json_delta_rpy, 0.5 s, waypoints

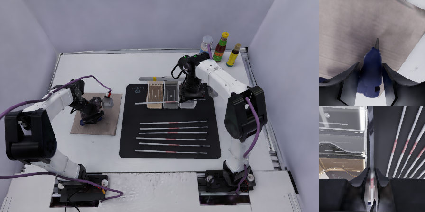R 331 -128 115, -2 -1 -100, -100 -1 2, 6. L 293 289 42, 8 -32 -94, -96 -29 2, 36. Camera -98 -26 857, 48 0 -88, -4 -100 -2

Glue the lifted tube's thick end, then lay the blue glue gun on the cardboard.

{"right": {"position": {"x": 0.0, "y": -0.2, "z": 0.0}, "grip": 0.03}, "left": {"position": {"x": -6.3, "y": -30.1, "z": 48.1}, "rotation": {"roll": 1.4, "pitch": 1.9, "yaw": 10.5}, "grip": 0.00}}
